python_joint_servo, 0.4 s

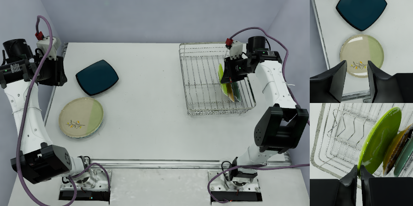R joints -5 96 89 -55 -26 -19, 383 -270 199, 43 41 -80, 41 -88 -22, 4. L joints 23 77 92 -65 23 25, 307 378 308, 69 -13 -72, -18 -98 0, 36. Camera -164 16 962, 49 1 -87, 1 -100 0
right.servo_j([-0.080, 1.684, 1.550, -0.960, -0.458, -0.325])
right.gripper.move(0.004)
left.servo_j([0.394, 1.349, 1.605, -1.138, 0.399, 0.429])
left.gripper.move(0.036)

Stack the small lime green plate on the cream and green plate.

right.servo_j([-0.032, 1.673, 1.664, -1.054, -0.382, -0.293])
right.gripper.move(0.000)
